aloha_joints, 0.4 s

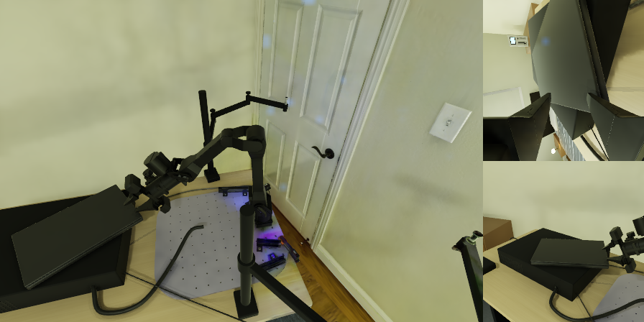R joints -11 94 50 13 -17 80, 457 -36 136, 85 13 -50, -50 -8 -86, 46. Camera 181 561 771, -13 -77 -63, -99 17 0
[-0.193, 1.645, 0.875, 0.218, -0.298, 1.391, 0.54]

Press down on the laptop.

[-0.221, 1.608, 0.746, 0.396, -0.323, 1.411, 0.54]
